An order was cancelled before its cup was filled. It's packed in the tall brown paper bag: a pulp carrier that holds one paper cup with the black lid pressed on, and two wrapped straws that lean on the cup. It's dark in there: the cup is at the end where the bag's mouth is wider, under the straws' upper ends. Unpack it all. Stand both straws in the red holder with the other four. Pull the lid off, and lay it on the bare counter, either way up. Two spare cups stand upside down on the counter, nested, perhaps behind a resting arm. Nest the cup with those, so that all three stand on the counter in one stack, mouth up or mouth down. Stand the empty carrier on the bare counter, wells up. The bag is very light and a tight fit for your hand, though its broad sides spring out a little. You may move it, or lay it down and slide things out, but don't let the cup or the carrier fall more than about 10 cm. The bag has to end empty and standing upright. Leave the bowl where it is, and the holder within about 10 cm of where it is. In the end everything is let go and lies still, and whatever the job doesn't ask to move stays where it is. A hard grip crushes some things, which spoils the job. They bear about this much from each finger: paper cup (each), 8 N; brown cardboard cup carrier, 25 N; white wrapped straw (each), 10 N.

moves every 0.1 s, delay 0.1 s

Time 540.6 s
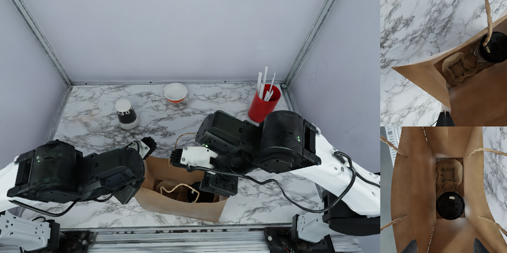C556 R513629301461591511519497598055 L469632303528588538574505432002

R489558505502493483528
R490558506503488484528
R494557509503484486517
R498556510504480487500
R502554512503481487500
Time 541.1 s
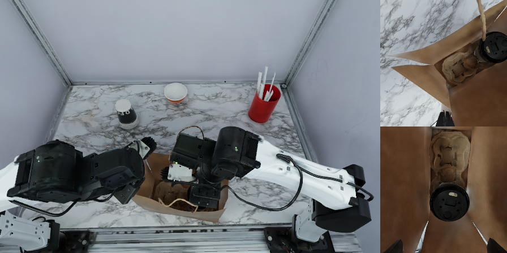C556 R512650302482598509511493599082 L469632303528588538574505432002

R504552513503482487500
R503546512502486489500
R504544510501488489500
R504534507500491492500
R503526505500494493500
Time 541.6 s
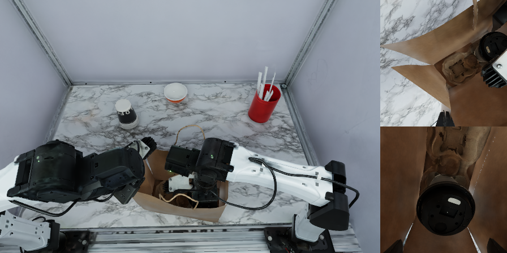C556 R514665305494600508494492600082 L469632303528588538574505432002

R502519504500496495500
R502514503501497496500
R502513503501497497500
R502513503501497497500
R502512502500497497500
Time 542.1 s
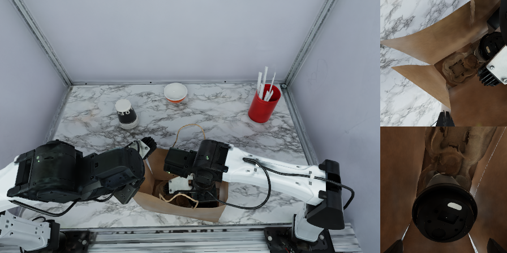C556 R514668306497600508492492599082 L469632303528588538574505432002

R502511502500497497500
R502510502500498497500
R501508502
R501505502
hold
